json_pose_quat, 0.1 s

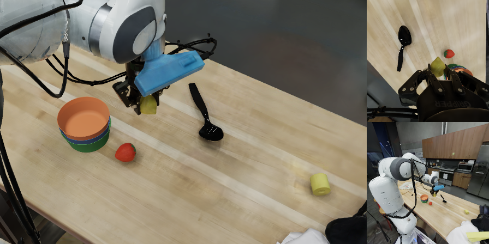R 474 -39 123, -4 0 -100, -84 54 4, 45. Camera -100 -360 897, 57 23 -79, 38 -93 0
{"arm": {"position": [0.474, -0.039, 0.123], "rotation": [0.018, 0.477, -0.878, -0.012], "gripper": 0.045}}

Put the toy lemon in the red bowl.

{"arm": {"position": [0.442, 0.046, 0.125], "rotation": [0.003, 0.412, -0.911, -0.001], "gripper": 0.004}}
